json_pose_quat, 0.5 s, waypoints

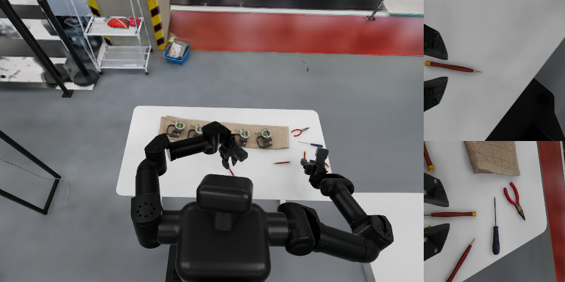R 458 -491 63, 69 -15 -71, -21 -98 0, 27. L 410 -65 72, -19 -17 -97, -65 76 0, 28. Camera -153 37 1304, 50 0 -86, 2 -100 1
{"right": {"position": [0.458, -0.491, 0.063], "rotation": [0.042, 0.919, -0.095, 0.381], "gripper": 0.027}, "left": {"position": [0.410, -0.065, 0.072], "rotation": [0.120, 0.341, -0.931, 0.046], "gripper": 0.028}}

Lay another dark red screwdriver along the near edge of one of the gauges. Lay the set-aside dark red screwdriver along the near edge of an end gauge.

{"right": {"position": [0.486, -0.495, 0.019], "rotation": [0.041, 0.918, -0.096, 0.382], "gripper": 0.028}, "left": {"position": [0.403, -0.072, 0.021]}}
